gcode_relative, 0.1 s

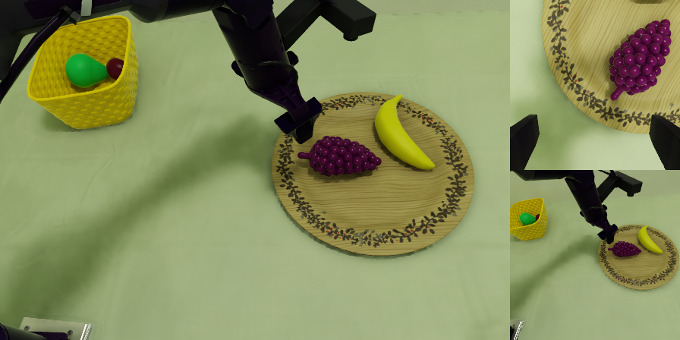R 324 -309 119, 9 -19 -98, -85 -52 2, 98. Camera -31 -333 511, 54 12 -83, 5 -99 -11

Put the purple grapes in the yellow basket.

G91 G1 X-4.4 Y-8.7 Z-1.2 A0.2 B-0.3 C-3.9 S98.6
